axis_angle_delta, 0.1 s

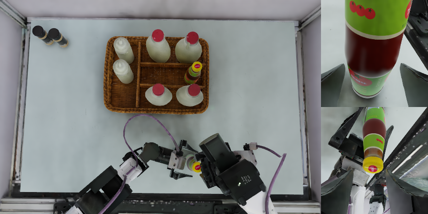R 204 -127 209, 3 4 -100, -93 -36 -4, 48. L 192 -121 44, -26 -96 -7, -96 25 10, 84. Camera 302 1 1008, 11 0 -99, 1 -100 0

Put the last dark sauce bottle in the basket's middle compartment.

right position: 0.2 -2.4 1.5; rotation: 0.00 -0.38 0.93 10.5; gripper: 5.3
left position: 0.2 -0.2 1.9; rotation: -0.18 -0.98 0.00 1.5; gripper: 8.5
